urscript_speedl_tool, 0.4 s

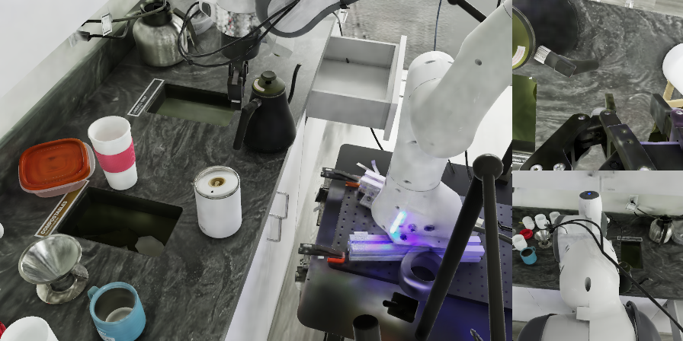R -38 602 820, -5 100 3, -11 3 -99, 40. Camera 830, 0 70 71, 100 0 0

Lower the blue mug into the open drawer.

speedl(in_tool([-0.048, 0.140, 0.026, -0.01, 0.04, -0.06]), a=5)
rq_move(140)
